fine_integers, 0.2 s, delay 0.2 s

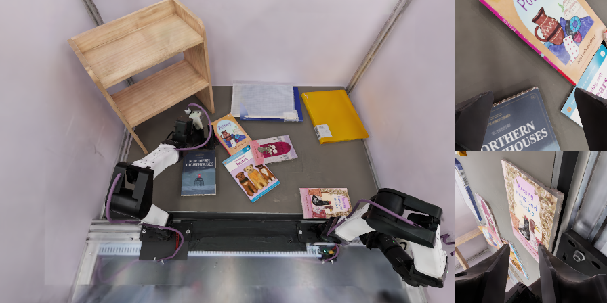R 30 -421 72, 79 0 -61, -61 1 -79, 30. L 367 156 86, 65 -42 -63, -27 -90 33, 88. Camera -153 45 938, 48 2 -88, 1 -100 -2
2965,-42060,7176,-16662,16780,-8154,3001,36691,15600,8575,25073,-1725,10411,8848

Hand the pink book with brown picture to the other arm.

3066,-42252,5627,-16748,16783,-8039,3016,36920,14372,10144,23998,-1739,10246,8847
